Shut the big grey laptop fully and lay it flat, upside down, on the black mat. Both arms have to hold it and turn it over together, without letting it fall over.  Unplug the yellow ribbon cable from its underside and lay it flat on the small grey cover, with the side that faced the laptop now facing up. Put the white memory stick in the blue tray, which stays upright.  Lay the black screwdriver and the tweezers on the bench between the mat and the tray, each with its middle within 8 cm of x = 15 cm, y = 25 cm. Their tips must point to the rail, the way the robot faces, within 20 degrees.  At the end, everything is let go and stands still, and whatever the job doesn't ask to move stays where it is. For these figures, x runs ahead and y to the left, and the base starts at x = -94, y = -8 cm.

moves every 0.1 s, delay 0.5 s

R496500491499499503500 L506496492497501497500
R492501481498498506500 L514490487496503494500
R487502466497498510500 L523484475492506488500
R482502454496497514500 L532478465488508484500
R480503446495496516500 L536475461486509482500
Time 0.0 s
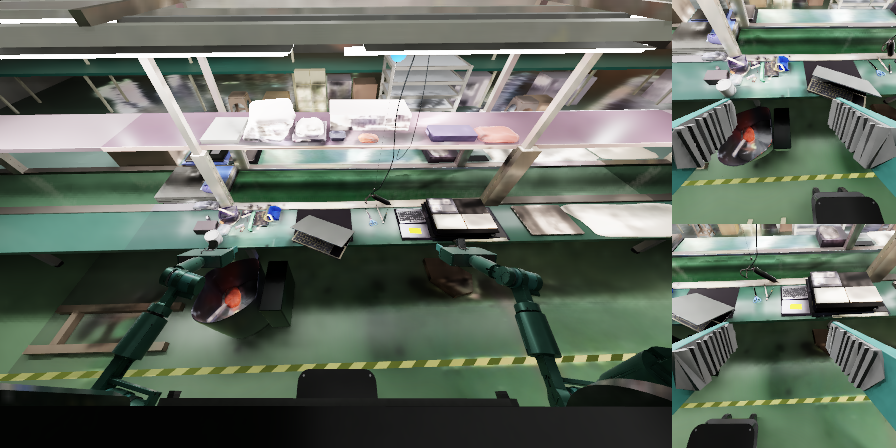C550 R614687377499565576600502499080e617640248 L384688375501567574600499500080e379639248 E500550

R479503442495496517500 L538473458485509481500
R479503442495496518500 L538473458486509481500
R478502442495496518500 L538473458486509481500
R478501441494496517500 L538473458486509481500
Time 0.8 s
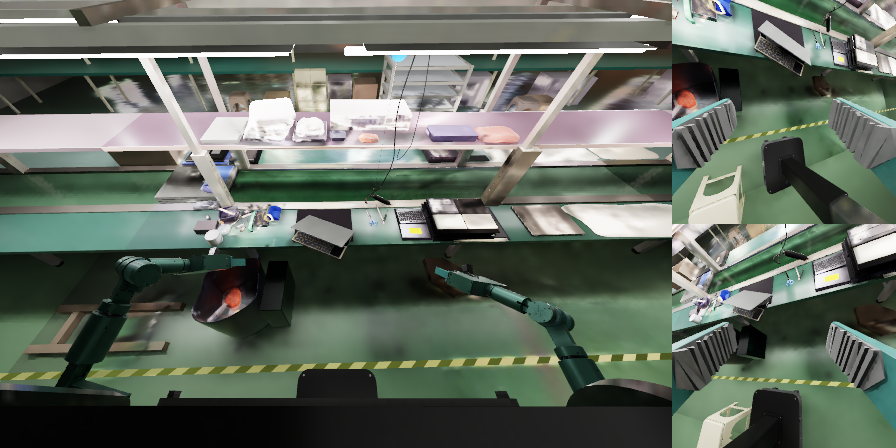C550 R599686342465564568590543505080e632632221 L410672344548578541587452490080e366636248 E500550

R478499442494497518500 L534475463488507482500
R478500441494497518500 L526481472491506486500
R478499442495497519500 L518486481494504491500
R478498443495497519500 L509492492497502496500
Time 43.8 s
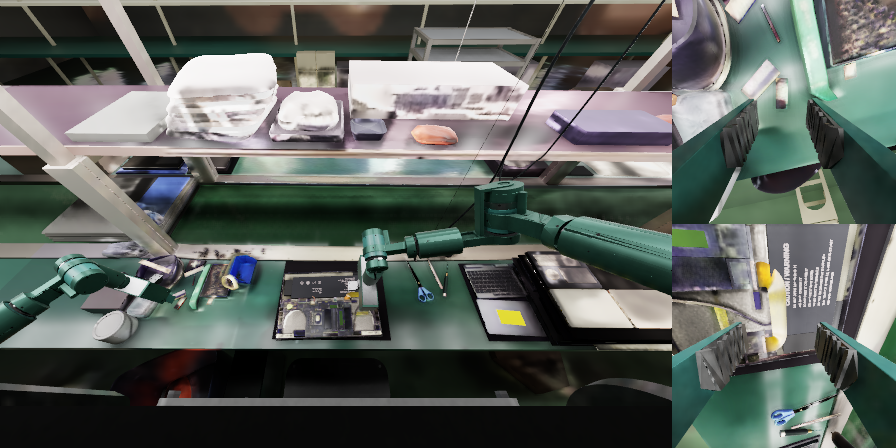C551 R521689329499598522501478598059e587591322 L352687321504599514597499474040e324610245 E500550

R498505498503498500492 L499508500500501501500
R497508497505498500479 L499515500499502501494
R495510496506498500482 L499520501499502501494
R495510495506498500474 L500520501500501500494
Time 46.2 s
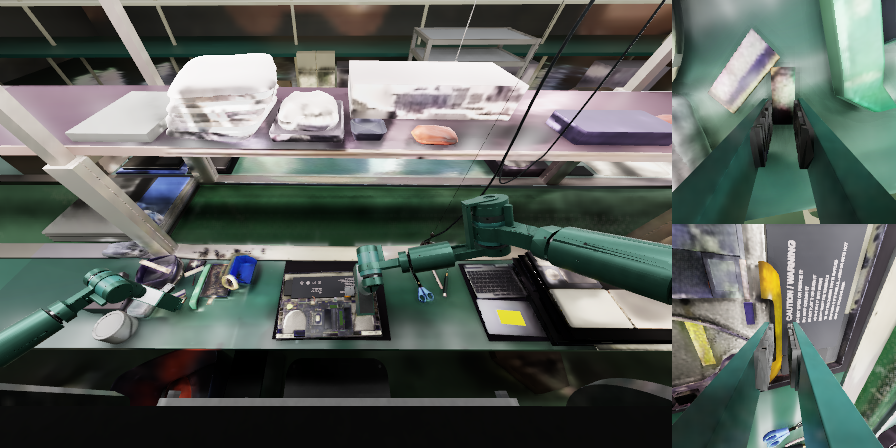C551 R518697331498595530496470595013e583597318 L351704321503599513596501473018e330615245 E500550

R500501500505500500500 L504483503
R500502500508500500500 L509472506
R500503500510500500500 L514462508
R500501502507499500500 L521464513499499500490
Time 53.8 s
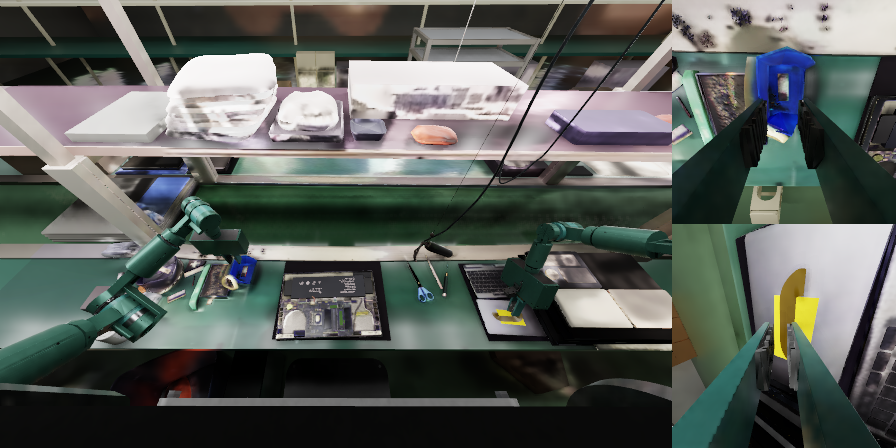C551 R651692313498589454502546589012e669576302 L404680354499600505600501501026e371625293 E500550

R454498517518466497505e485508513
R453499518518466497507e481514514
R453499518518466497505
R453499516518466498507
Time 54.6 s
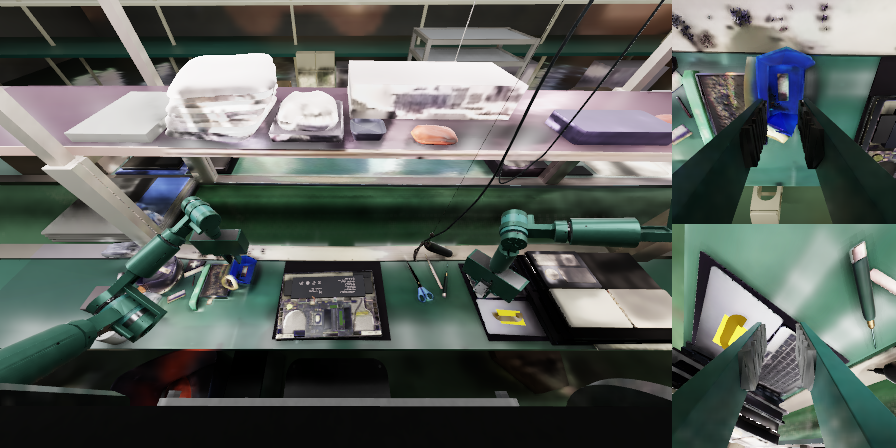C551 R620685327523597507433510574028e660575310 L404680354499600505600501501026e371625293 E500550

R493509505502495500500
R499505503
hold
hold
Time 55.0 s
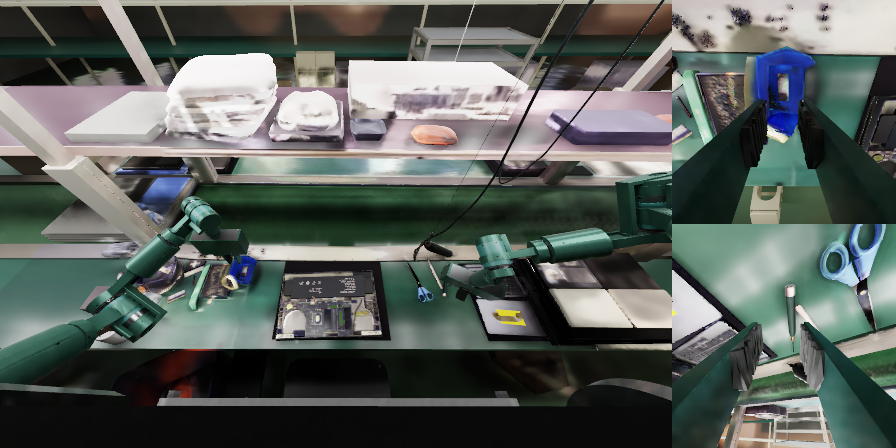C551 R603686334517591537409500542032e651581315 L404680354499600505600501501026e371625293 E500550

hold
R502504503
R505507507
R509513514
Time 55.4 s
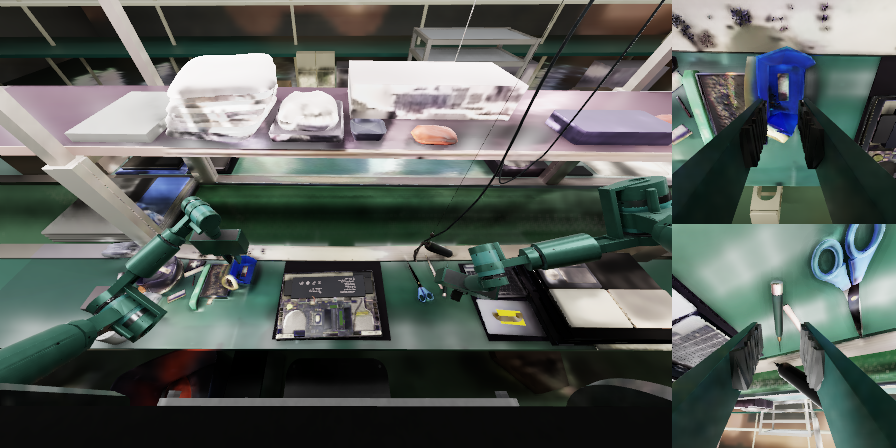C551 R602688335515591539407499538032e649583316 L404680354499600505600501501026e371625293 E500550

R512518520
R511520520500501500494
R510519517500501500494
R507516512
R504513508
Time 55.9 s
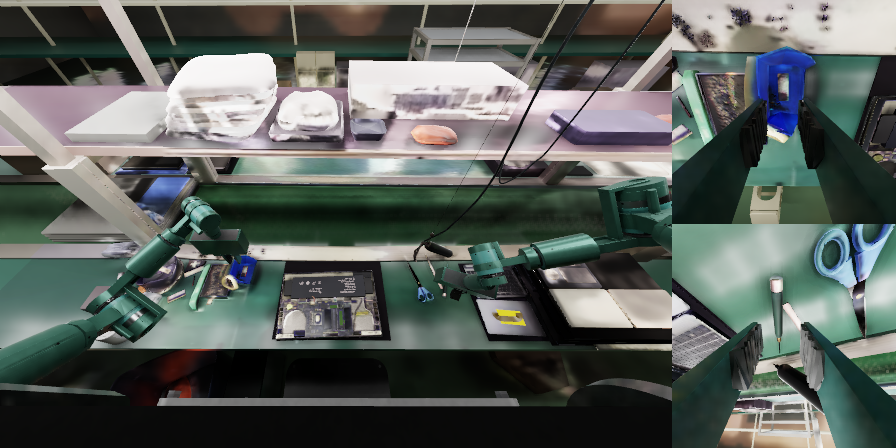C551 R604692338515591539407499537032e649584315 L404680354499600505600501501026e371625293 E500550

R502510505
R501506502
R500503501
hold
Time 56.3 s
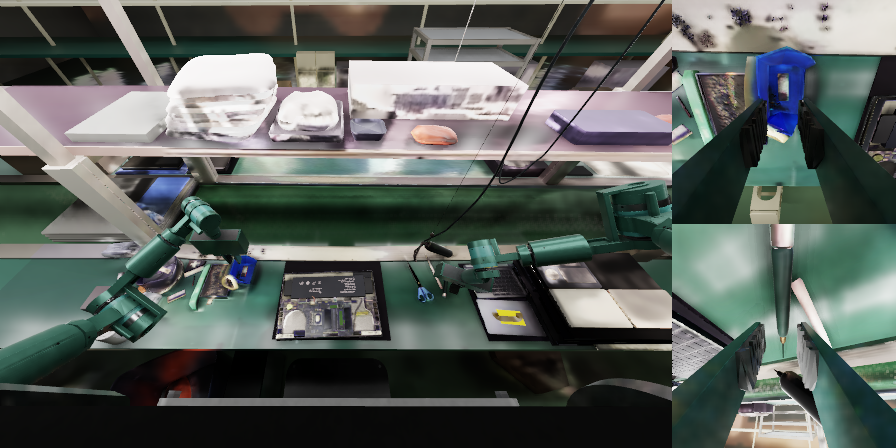C551 R608700346516590540408500538027e649585315 L404680354499600505600501501026e371625293 E500550

hold
hold
R499500500500500500472
R500500500500500500472
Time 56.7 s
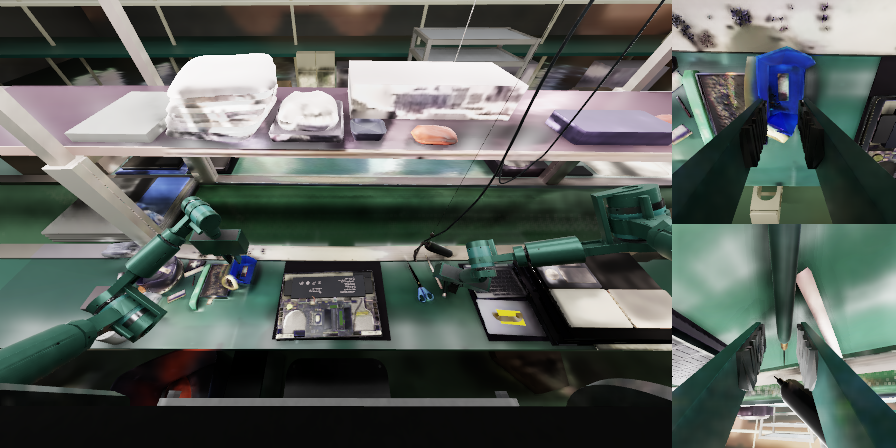C551 R609702347516591539408500538027e649586314 L404680354499600505600501501026e371625293 E500550

R500500500500500500482
R500500500500500500487
R500500500500500500487
R500501500500500500487
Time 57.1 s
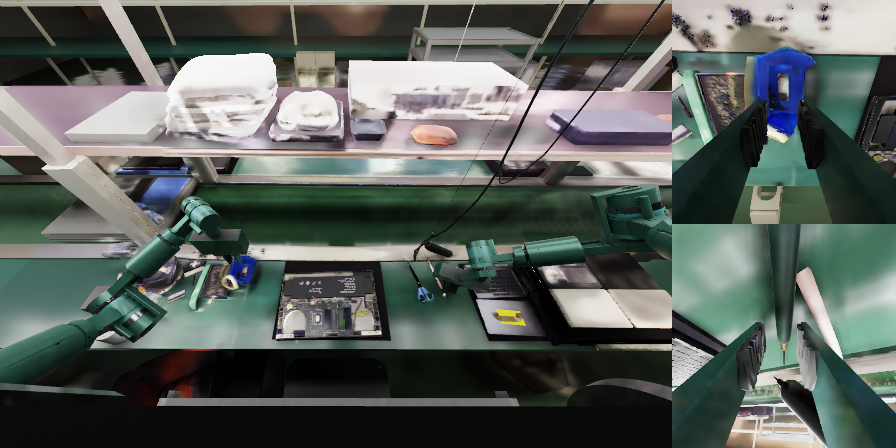C551 R609702347516591539408500538018e648587314 L404680354499600505600501501026e371625293 E500550

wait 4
R499493497
R497487494
R495479486502500502490 L503500499
R493473477504500504490 L505500497500500498500
R489476466510499510490 L512498492499501493500
R486481459516499516490 L518498488499501489500
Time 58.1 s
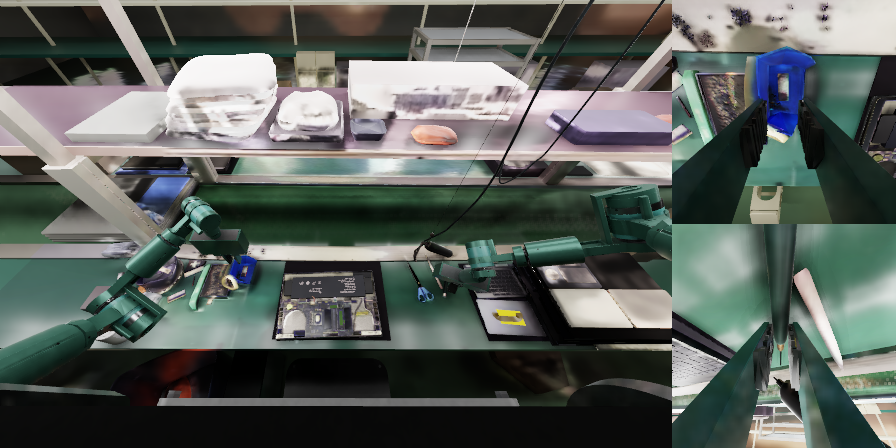C551 R609702347516591539408500538013e649586314 L404680354499600505600501501026e371625293 E500550

R480487458516499518490 L524497483499501484500
R473490463516499519490 L527497480499501481500
R461491472512499519490 L529496479499501480500
R453492481508499518490 L530496478498502480500
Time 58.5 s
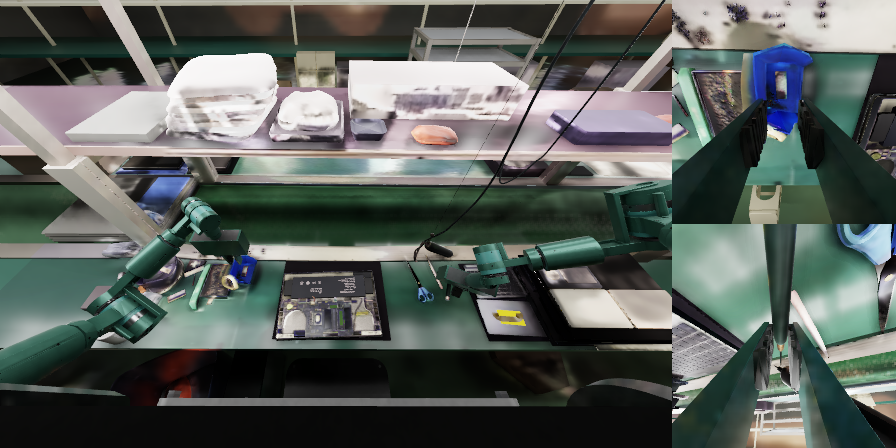C551 R604691338508588547408488538013e654586311 L406679352504600504600496501026e371626291 E500550

R445491491507498519490 L531496478498502480500
R441490495506498519490 L531496478499501481500
R440490496506499518490 L531496478499501480500
R440490497506499518490 L530496478498501480500
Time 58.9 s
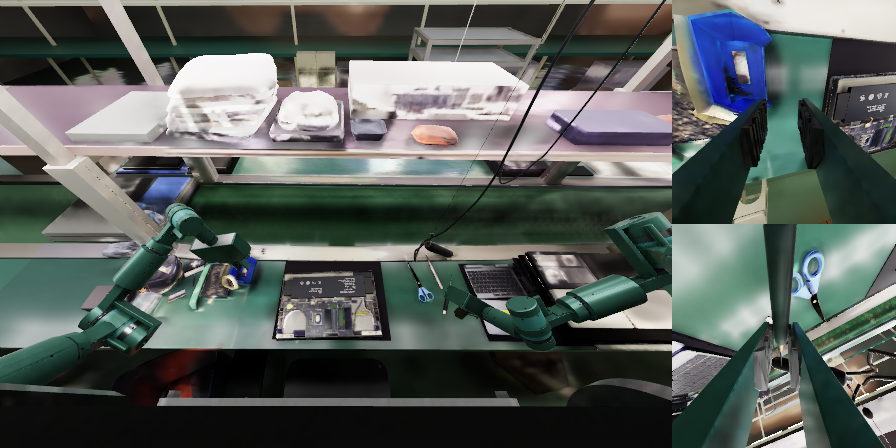C551 R594687322485574565416456531013e658596301 L418678344530595503595470499026e369630283 E500550

R438491497506498519490 L531495478498501480504
R440491497505498518490 L531495478498501480500
R439489497506498518490 L531495477498501480500
R440489497506499518490e470529478 L530495478499501481500
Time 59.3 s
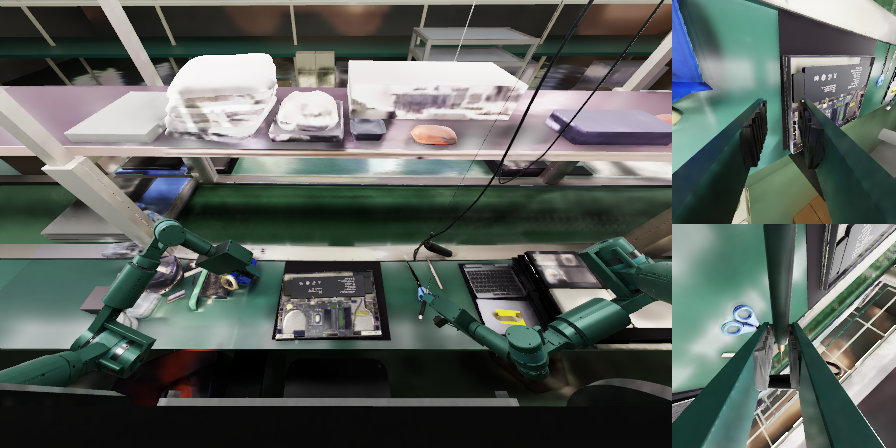C551 R569682320465560572432431524013e651608296 L432676335558582500582443497026e369634272 E500550

R440490497506499518490e468528475 L530495478498501480500
R439490497506498519490 L531494477498501479500
R439489497506498519490 L531494478498501480500
R439490496506499518490 L531494479498501481500
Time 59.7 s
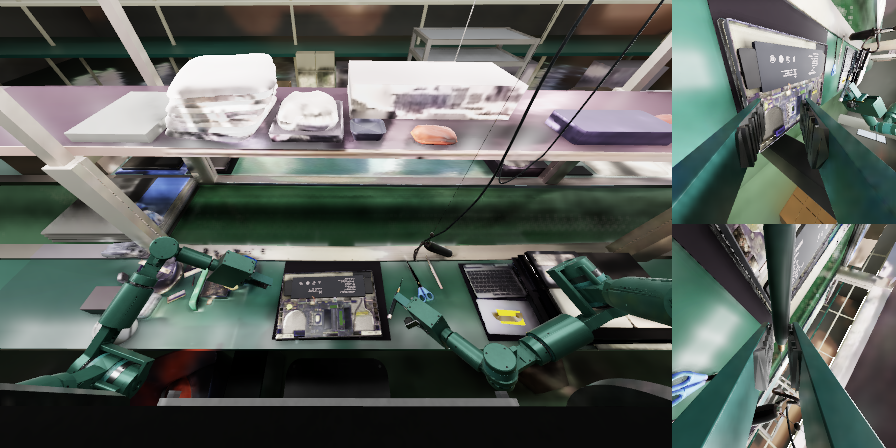C551 R543677319449541576453413515013e639620291 L445673326579561497561421497029e372638261 E500550

R441489496505499517490 L529494480498501481500
R444489496505498516490 L527494481498501481500
R459492497504499512490e460507482 L520495486499501487500
R471493498503499508490e471504485 L514496490499500491500
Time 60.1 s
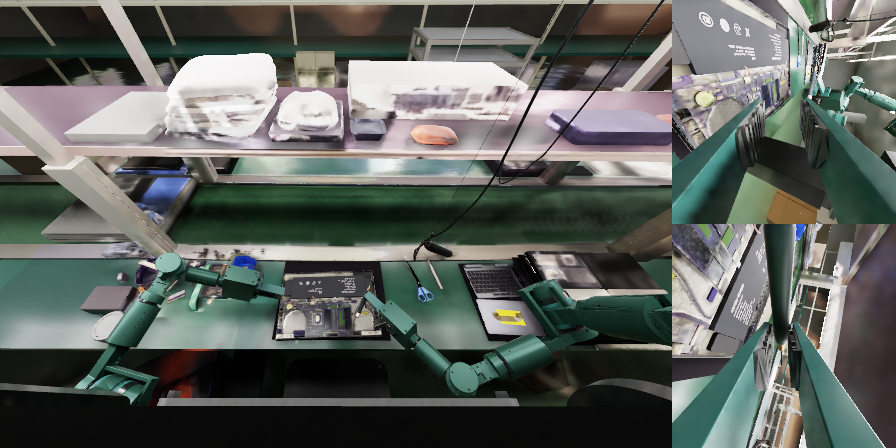C551 R518673318439518577479402506013e623630282 L458671316594534494534406497029e379641253 E500550

R487498499501499504490 L507499495500500496500
R497500499 L502501499
hold
hold
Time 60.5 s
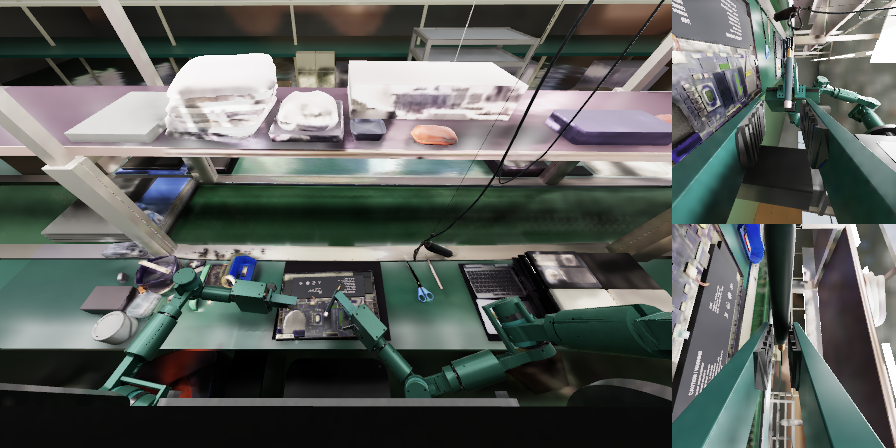C550 R495669317436498576502400499013e605636275 L470669308599510492510400500029e386642249 E500550

hold
L504500499
L509500498
L517501496
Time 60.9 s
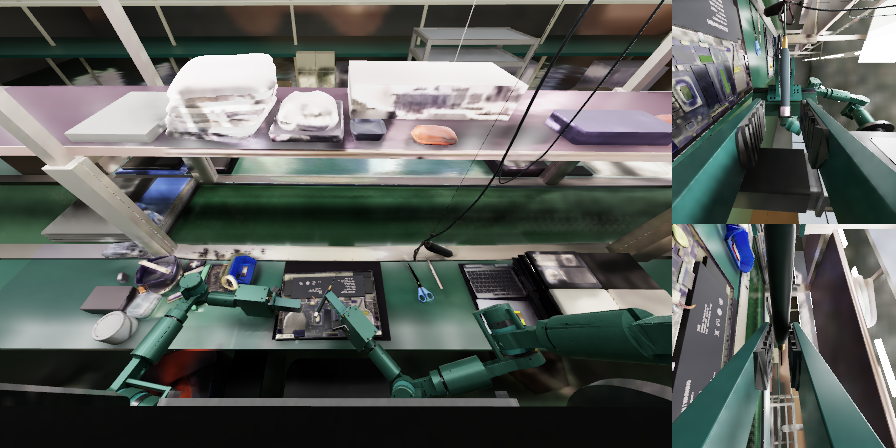C550 R492668317435495576505400498013e599636273 L471668308600506493506400499029e389642248 E500550

L523501494
L526500494
L525500494
L519500496
L513500497
L506500499500500500470e497500501
